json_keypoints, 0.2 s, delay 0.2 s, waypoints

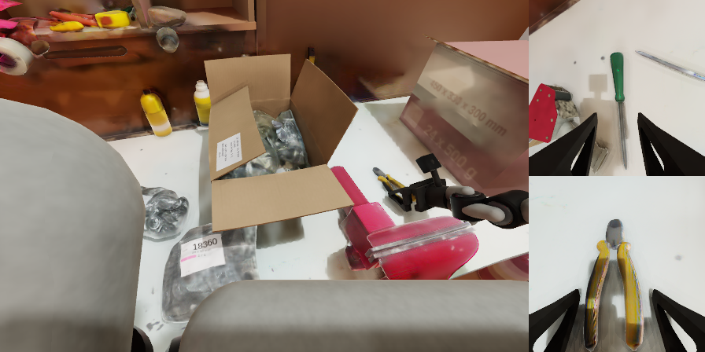R 487 -356 16, 72 27 -64, 36 -93 1, 81. L 352 678 115, 58 33 -75, 6 -93 -37, 45. Base. Camera 63 60 517, 70 0 -72, 0 -100 0
{"right": {"points": [400.8, -387.9, 92.9, 468.7, -308.3, 15.3, 504.8, -403.1, 15.9]}, "left": {"points": [282.8, 638.9, 204.9, 354.2, 647.8, 103.5, 350.6, 708.6, 127.4]}, "base": [0.0, 0.0, 0.000]}

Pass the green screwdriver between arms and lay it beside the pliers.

{"right": {"points": [400.2, -387.9, 93.4, 467.7, -307.3, 16.3, 503.9, -402.4, 15.9]}, "left": {"points": [277.3, 648.1, 195.0, 348.8, 657.5, 93.6, 344.0, 718.8, 117.4]}, "base": [0.0, 0.0, 0.001]}
